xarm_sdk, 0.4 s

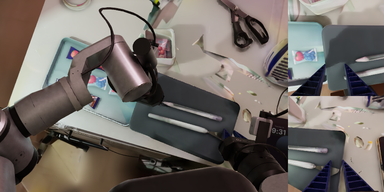R 210 -238 62, 64 4 -77, -28 -92 -28, 28. L 331 -32 63, -4 -18 -98, -48 -86 18, 44. Camera 163 -2 1009, 18 -3 -98, -16 -99 0
right.set_servo_cartesian([210.4, -237.9, 62.3, -160.0, -35.3, -28.5])
right.set_gripper_position(228)
left.set_servo_cartesian([331.5, -32.2, 63.1, 169.7, -3.3, -28.6])
left.set_gripper_position(363)

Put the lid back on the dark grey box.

right.set_servo_cartesian([262.0, -150.6, 69.3, -157.7, -35.6, -29.1])
right.set_gripper_position(214)
left.set_servo_cartesian([374.7, 34.4, 65.6, 168.4, -3.5, -28.7])
left.set_gripper_position(343)
